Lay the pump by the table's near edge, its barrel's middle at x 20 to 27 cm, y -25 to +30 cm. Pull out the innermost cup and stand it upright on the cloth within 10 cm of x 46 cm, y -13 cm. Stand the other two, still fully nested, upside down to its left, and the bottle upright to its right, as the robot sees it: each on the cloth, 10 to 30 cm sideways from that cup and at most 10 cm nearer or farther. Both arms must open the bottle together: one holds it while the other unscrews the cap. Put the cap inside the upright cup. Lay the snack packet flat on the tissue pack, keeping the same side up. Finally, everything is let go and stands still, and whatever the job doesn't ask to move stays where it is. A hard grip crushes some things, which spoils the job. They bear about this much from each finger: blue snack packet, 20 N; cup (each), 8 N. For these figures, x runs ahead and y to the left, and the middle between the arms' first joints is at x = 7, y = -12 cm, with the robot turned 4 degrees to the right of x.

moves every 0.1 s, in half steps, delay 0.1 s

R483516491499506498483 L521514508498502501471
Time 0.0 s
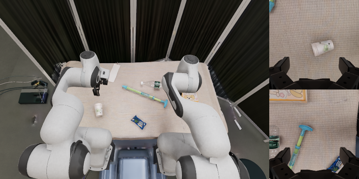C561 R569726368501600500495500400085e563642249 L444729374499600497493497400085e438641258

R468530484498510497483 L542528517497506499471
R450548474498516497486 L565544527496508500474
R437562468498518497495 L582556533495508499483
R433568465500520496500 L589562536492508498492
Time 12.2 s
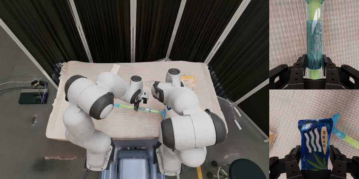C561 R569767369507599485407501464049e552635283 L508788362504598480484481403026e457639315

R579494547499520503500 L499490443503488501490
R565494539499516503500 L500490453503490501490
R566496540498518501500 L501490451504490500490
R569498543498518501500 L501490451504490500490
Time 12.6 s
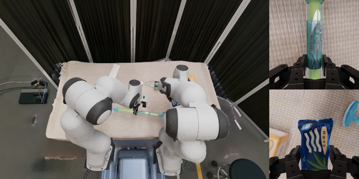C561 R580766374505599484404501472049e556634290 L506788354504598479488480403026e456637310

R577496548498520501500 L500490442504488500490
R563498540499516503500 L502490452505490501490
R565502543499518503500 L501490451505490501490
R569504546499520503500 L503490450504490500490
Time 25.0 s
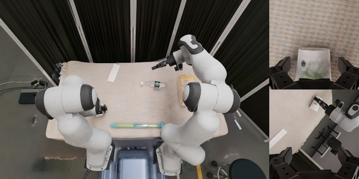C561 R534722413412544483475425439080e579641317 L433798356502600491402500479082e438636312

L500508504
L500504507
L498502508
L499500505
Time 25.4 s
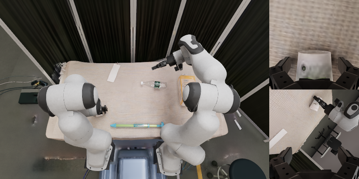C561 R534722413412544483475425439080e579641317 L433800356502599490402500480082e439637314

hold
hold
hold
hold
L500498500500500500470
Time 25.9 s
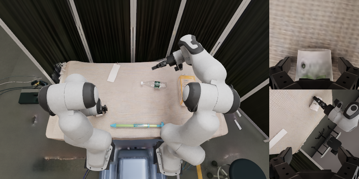C561 R534722413412544483474425439080e579641317 L433800356502599490402500480082e439637315

L500498500500500500470
L500498500500500500473
L500498500500500500482
L500498500500500500490
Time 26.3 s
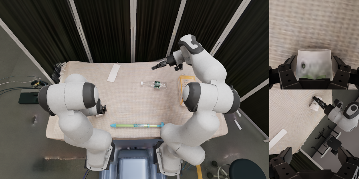C561 R534722413412544483474425439080e579641317 L433800357502599490402500480053e439637315

L502494496e496496489
L501496495
L501496495
L501496495
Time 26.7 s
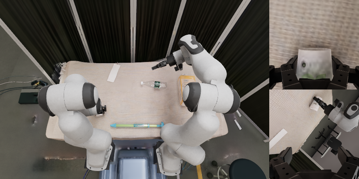C561 R534722413412544483474425439080e579641317 L433799357502600490402500481052e439637315

L501496495
L501496495
L501496495
L499496494
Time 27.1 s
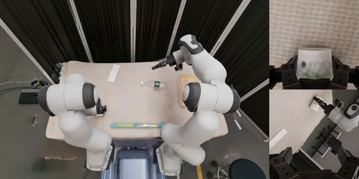C561 R534722413412544483474425439080e579641317 L433799357501600490402500481052e439637314

R485506502502498503500 L497468502
R467510503502496508500 L494442510
R449516504504494511500 L506420529507498500500
R438520504505490513500 L517408548516498500500
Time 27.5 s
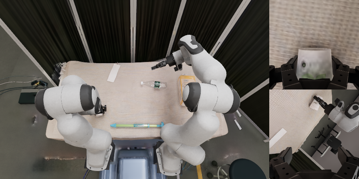C561 R532722413411543483475425439080e579642317 L433795357501599489402498481052e437636307

R430524507507488517500 L528406555519498501500
R447520508507490512500 L525430539514500501500
R451522511508490514500 L535444540517500502500
R449520512508490514500 L545452545521500504500
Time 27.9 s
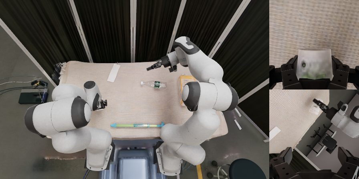C561 R523724412410539481481425437080e579643319 L437784365500600498402500480052e435634292

R443522513507490517500 L557454550525502504500
R452518512506492515500 L549466541521502504500
R449520512506492515500 L551464544525502504500
R445518514507490517500 L557462550527502503500
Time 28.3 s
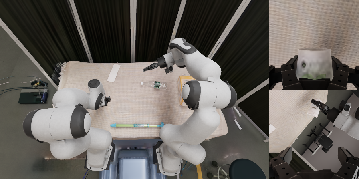C561 R517727413409534479486425436080e579644322 L444778371498600508402499481052e437634287

R438520513510490517500 L564458557530502503500
R450516513508490514500 L549466543524502502500
R446516515507490517500 L549464548525500504500
R446516518507490517500 L550460554527500503500
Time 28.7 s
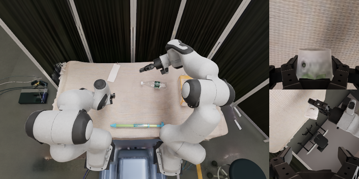C561 R510729412408530477492425434080e580646326 L452772378496598520402500482052e439634284

R439516522508490518500 L558454563530500503500
R449512520507492517500 L549464552523502503500
R446512523507490517500 L550462554523502503500
R444514524508490518500 L555460558525502504500
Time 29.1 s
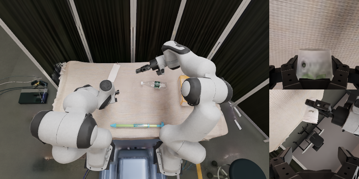C561 R503731412407526475497426433080e581649329 L459767385493594532402499482052e444634283

R440514524508490518500 L560456562528502504500
R449512523507492517500 L552464553524502502500e535502512
R450512522507492517500 L549468548522502501500e530502512
R458510523509494516500 L544470544518502499500
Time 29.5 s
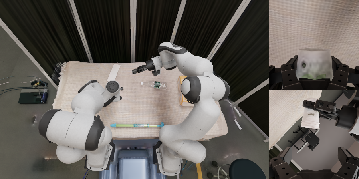C561 R496733412407522472503427432080e581652333 L466761391490589544402498482052e450635282

R462508522508494514500 L543474542515502498500
R464506521508494514500 L540476537514502496500
R468506521507494512500 L537480532512502497500
R470504520507494512500 L534482526511502498500
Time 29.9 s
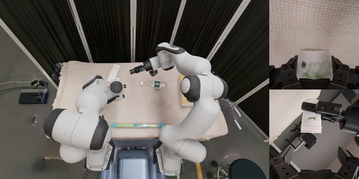C561 R493734413406520471507428430080e581654336 L469758396489586550402498482052e454635283

R474504520506496510500 L530484524510502497500
R474504520506496510500 L532482523510502497500
R476504519506496510500 L529482522510504497500
R476504519506496510500 L531482521510504497500
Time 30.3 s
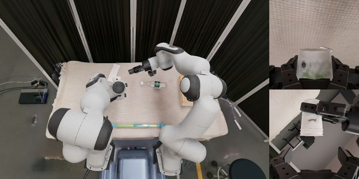C561 R491734413406518470508429430080e581655338 L471757398488584553402498481052e457636283

R478504518505496509500 L527486519507504496500
R481504518505496509500 L524488514505504497500
R483502519505496509500 L522490513504504495500
R485502518505496509500 L520492511502502496500
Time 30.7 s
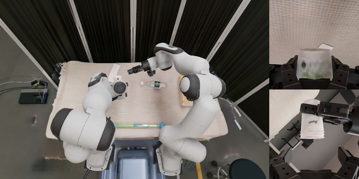C561 R490735413406517470509429430080e581656339 L472756399488583554402498482052e459636283

R487502517504498507500e496518521 L519492509502502496500
R486502515504498507500e496518521 L521494508502502496500
R489504513503498505500 L518494508
R493504509 L512498505
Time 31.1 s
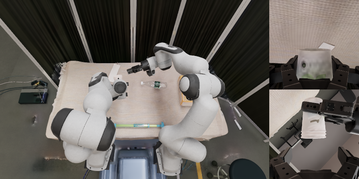C561 R488735415406516470511430429080e581657340 L474755400489583555402498482052e459636283

R500502507 L506500503
R504500502
R504498500
R504496495
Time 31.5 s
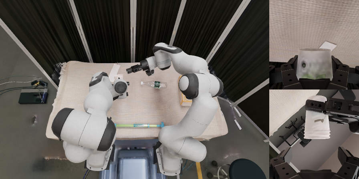C561 R488736416406515470512431429080e581659341 L475755400489582556402499482052e459637283

R503494494
R500496493
R501496495
R501498495
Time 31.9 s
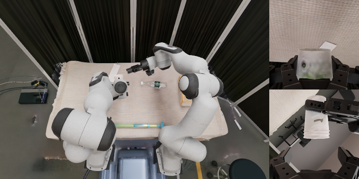C561 R488735416406514469512431429080e581659342 L475755400489582556402499483052e459637283

R502498496
R502498496
hold
hold
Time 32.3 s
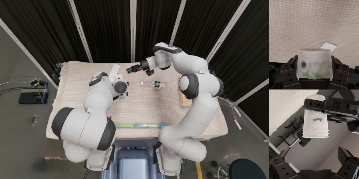C561 R488735416406514469513431429080e581659341 L475755400490583555402499482052e459636283

hold
hold
R500502496
R500504496
